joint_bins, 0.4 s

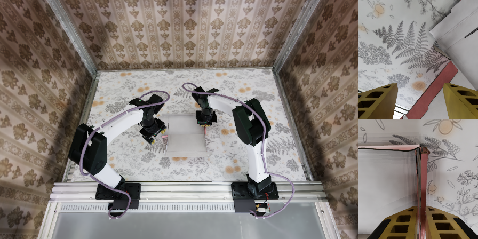R joints 31 120 86 -55 0 30, 336 -105 22, 0 1 -100, -1 -100 -1, 5. L joints -31 92 66 -61 9 -80, 234 132 96, -4 -16 -99, 75 -66 7, 50. Camera -169 0 946, 50 3 -86, 0 -100 -3

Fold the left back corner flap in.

128 128 128 128 128 128 1 138 149 139 136 135 96 138
